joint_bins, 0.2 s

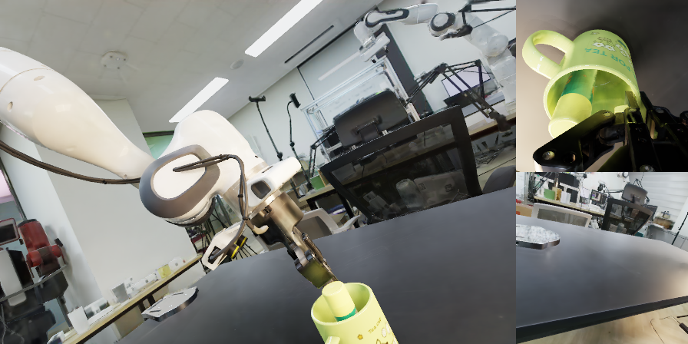R joints 15 29 -40 -130 21 162 20, 501 -291 90, 8 -23 -97, 86 51 -5, 7. Camera 177 -497 281, 80 59 5, 55 -71 -44

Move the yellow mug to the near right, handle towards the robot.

127 128 129 128 128 128 127 0
